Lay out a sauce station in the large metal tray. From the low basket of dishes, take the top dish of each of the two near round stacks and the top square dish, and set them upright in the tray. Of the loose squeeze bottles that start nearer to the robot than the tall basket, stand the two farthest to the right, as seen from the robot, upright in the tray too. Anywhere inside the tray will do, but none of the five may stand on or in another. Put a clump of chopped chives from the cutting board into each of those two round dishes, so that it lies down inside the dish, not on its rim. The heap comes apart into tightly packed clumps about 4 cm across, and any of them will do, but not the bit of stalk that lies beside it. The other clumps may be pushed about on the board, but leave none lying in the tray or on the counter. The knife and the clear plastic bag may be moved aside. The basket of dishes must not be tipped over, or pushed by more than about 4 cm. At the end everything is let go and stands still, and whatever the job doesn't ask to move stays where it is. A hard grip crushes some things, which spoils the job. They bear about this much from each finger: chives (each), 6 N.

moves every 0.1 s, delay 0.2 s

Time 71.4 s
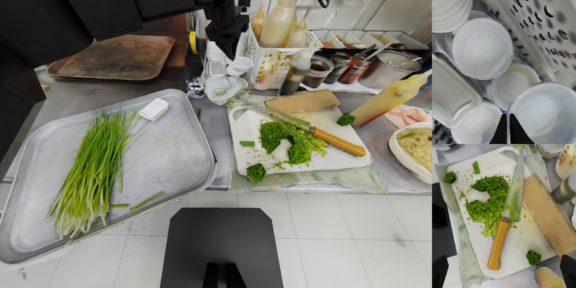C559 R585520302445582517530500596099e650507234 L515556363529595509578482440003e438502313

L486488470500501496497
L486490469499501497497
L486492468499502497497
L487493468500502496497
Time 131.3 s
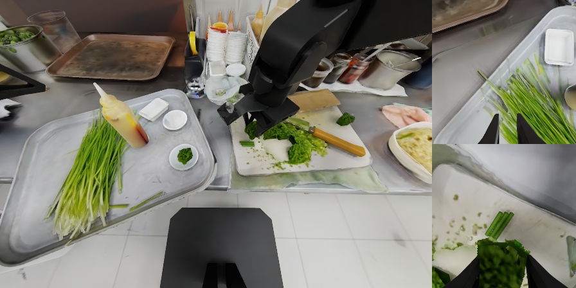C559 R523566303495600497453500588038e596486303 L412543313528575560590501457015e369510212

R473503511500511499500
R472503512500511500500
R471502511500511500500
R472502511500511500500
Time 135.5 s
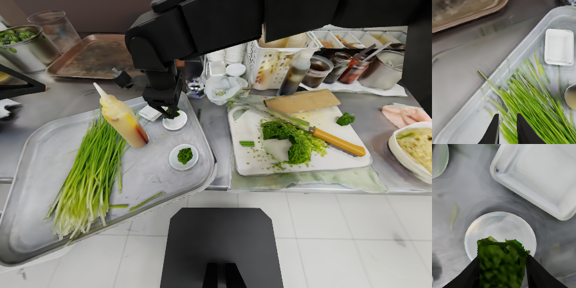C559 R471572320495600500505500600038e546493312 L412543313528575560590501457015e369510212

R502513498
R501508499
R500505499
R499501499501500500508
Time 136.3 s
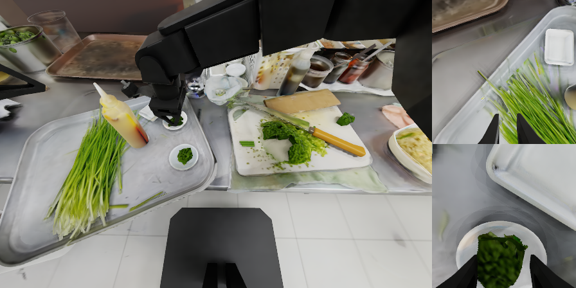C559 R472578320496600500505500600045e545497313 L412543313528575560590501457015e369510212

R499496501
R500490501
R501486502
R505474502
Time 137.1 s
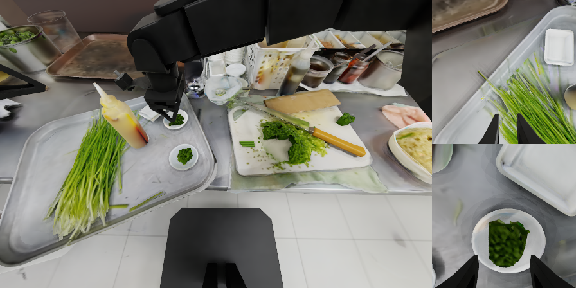C559 R475567320496600500505501600045e551491312 L412543313528575560590501457015e369510212

R536463507502502504500
R535468504502503504517
R535472505503504504516e540474486
R533477504503504506509e539477485
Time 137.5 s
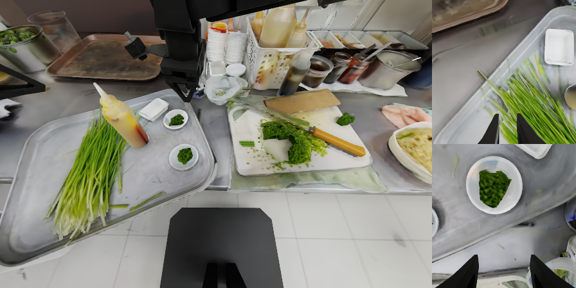C559 R488554323492600501509499600053e566482309 L412543313528575560590501457015e369510212

R535482506505506505500
R536491505503507506500
R535493503503507507500
R535492505505507507500
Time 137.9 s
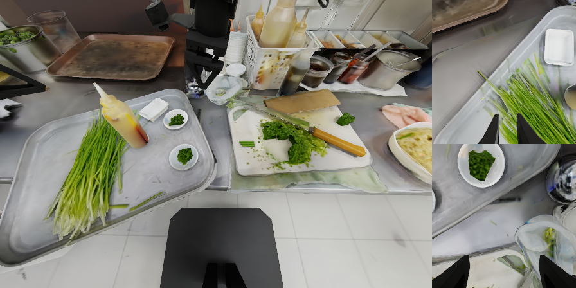C559 R499547325481598506516497599061e582477304 L412543313528575560590501457015e369510212

R534490504505507507500
R533490503504507507500
R532490504505507508500
R532490504505508508500e543512480
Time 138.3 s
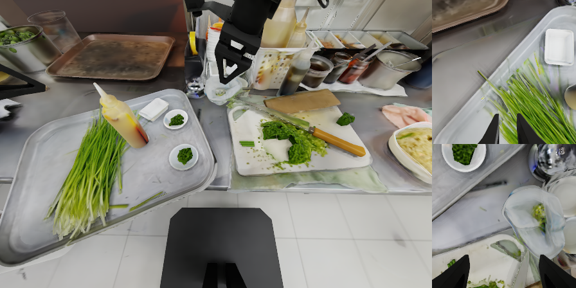C559 R511544327472595513527495596061e598479298 L412543313528575560590501457015e369510212

R532490503504507508500e542513478
R530492502503507509500
R532496502503508508500
R531495502503507509500
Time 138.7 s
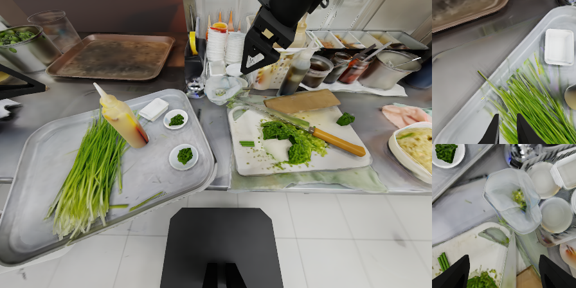C559 R523540330462590523538493592061e613482290 L412543313528575560590501457015e369510212

R531494502503507508500
R532495503503508508500
R530494503504507509500e530519473
R531495503504508508500e529521472
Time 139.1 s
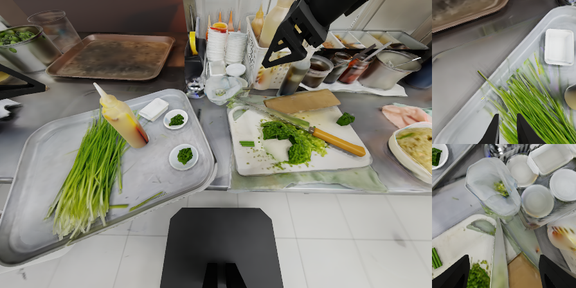C559 R534537332454583532549494587061e625486281 L412543313528575560590501457015e369510212

R531496502503508509500
R530494502503507509500
R532494503503508508500
R532495505503508507500
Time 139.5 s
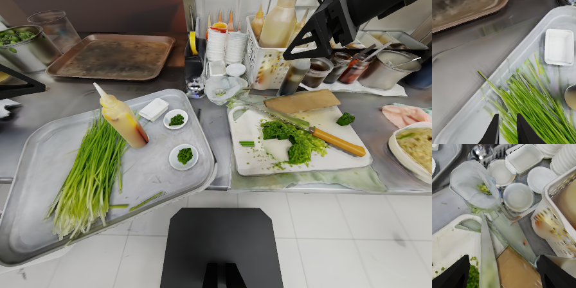C559 R546534333448575541557496582061e635492270 L412543313528575560590501457015e369510212

R531496506503507507500
R531499509502506506500
R533501512501507505500
R532502515501507504500
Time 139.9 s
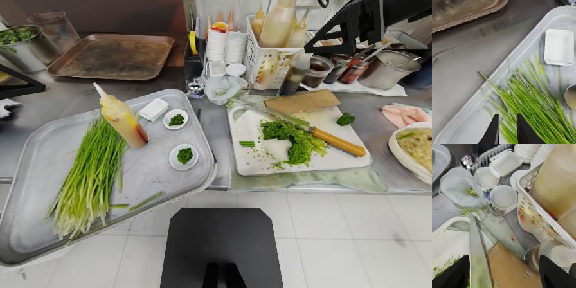C559 R555533334443568547563499578061e641496261 L412543313528575560590501457015e369510212

R528503514501505502500
R523503513501504501500
R520503511500503501500
R518504509
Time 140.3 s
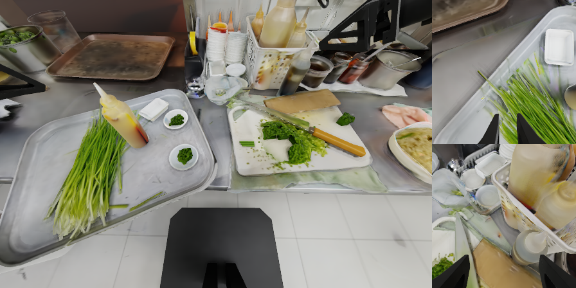C559 R564533339443564551566500575061e643498257 L412543313528575560590501457015e369510212

R517505509500503500500e503508497
R515505507e503508497
R514504506
R512501505
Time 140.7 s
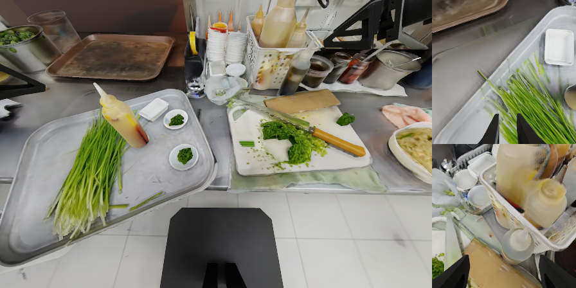C559 R567534342442564551566501575061e643499257 L412543313528575560590501457015e369510212

R512502506
R512503505
R512503505
R509502503
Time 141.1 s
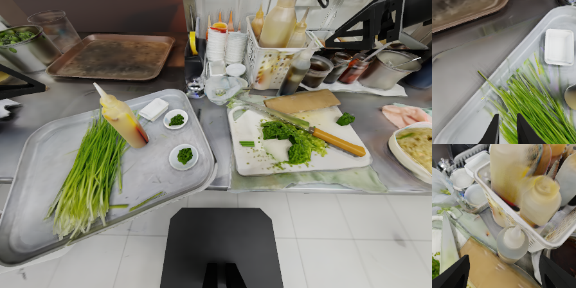C559 R569534343442564551566500575061e643500257 L412543313528575560590501457015e369510212

R507502502
R507502501
R507502501
R507502501
R505501501
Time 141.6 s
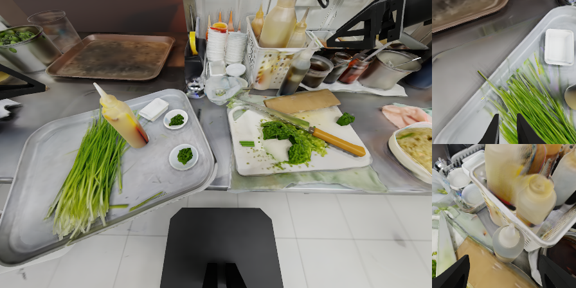C559 R570534344443564551567500574061e643500257 L412543313528575560590501457015e369510212

R503501501
hold
hold
hold
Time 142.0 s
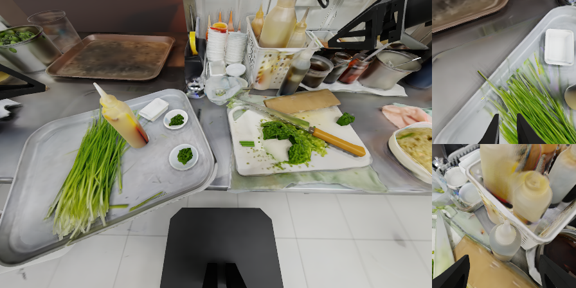C559 R571535344443564552568500574061e644500256 L412543313528575560590501457015e369510212

hold
R499501500500503500487
R498502501500506500487
R492504498500510500493
R486507496500513500500
R480509492499511499500
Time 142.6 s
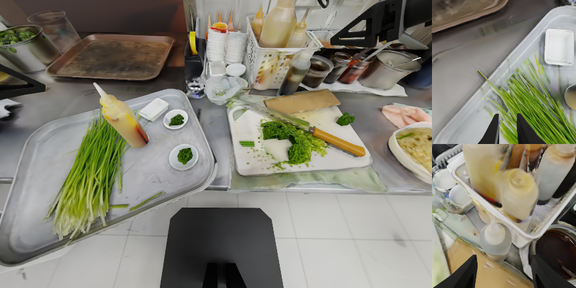C559 R574535347451564560578500563048e643500256 L412543313528575560590501457015e369510212

R477510493499511499500
R474510495499510500500
R472513495499508499500
R476514497498505499500
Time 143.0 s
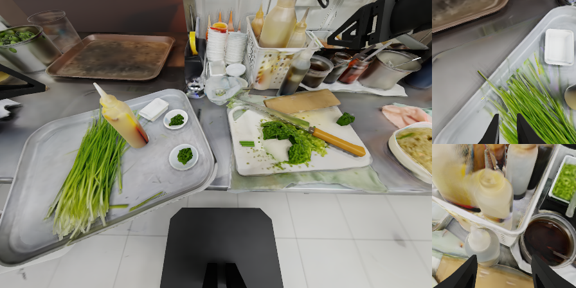C559 R573537348468563571591500540048e642500259 L412543313528575560590501457015e369510212

R477514498498502499500
R482514503
R482515504498498499500e491508519
R487515506e492509516
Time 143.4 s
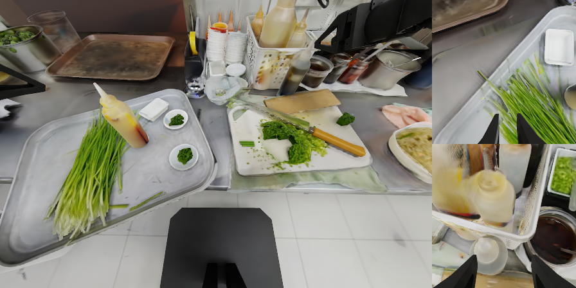C559 R569540349476563574595500531048e639501267 L412543313528575560590501457015e369510212

R487511507
R491504507
R491502505
R492502502500499500472
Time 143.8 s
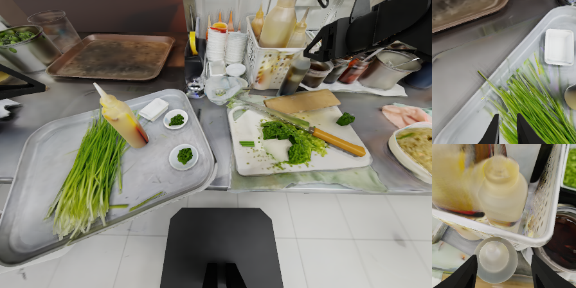C559 R567545351476565572595500531048e637503270 L412543313528575560590501457015e369510212

R491501501500498500472
R493501501500498500485
R494501501500499500493
R495501501500499500493
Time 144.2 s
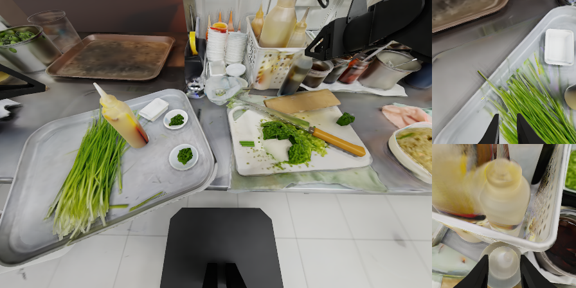C559 R566545352476565572595500532027e637503271 L412543313528575560590501457015e369510212

R494501500500499500493
R494498499502499500490
R495495497503499500490
R495488492506499500504
R496481489508499500500
R495472487506498500500
